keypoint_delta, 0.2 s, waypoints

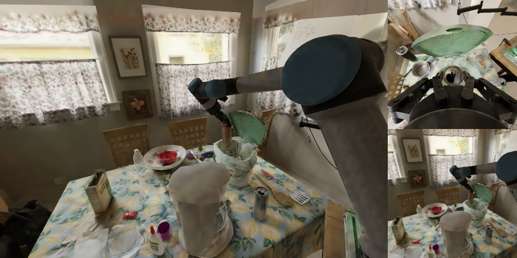R 165 285 793, 58 79 21, 30 3 -95, 54. Camera 663, -2 36 93, 100 7 0

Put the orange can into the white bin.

R500609505499501495499499505
